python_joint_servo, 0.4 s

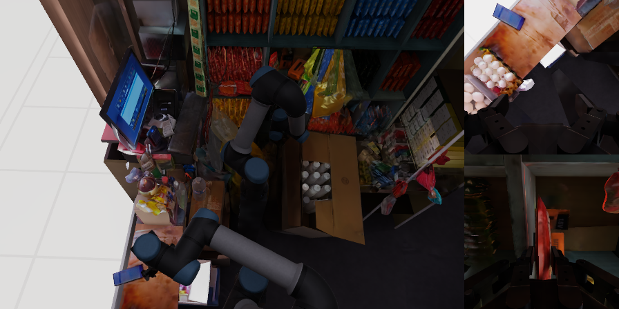R joints -310 -62 132 -70 58 90, -147 -825 419, -14 -99 0, 1 0 100, 22. L joints -203 -116 115 -90 -90 17, 337 237 658, 2 -1 -100, -65 -76 -1, 85. Camera 77 434 1805, 3 -51 -86, -100 -7 0
right.servo_j([-5.411, -1.081, 2.304, -1.221, 1.009, 1.563])
right.gripper.move(0.022)
left.servo_j([-3.552, -2.025, 2.007, -1.575, -1.574, 0.298])
left.gripper.move(0.085)

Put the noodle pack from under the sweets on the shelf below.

right.servo_j([-5.414, -1.117, 2.312, -1.189, 1.006, 1.563])
right.gripper.move(0.021)
